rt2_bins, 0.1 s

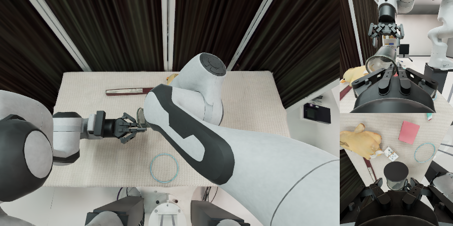R 441 59 230, -3 39 -92, -99 -10 -2, 85. L 396 129 170, 8 -100 1, -100 -8 0, 6. Camera 207 16 848, 36 1 -93, 6 -100 2

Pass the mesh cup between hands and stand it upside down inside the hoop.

0 128 128 125 128 129 128 0 127 128 129 129 128 128 255
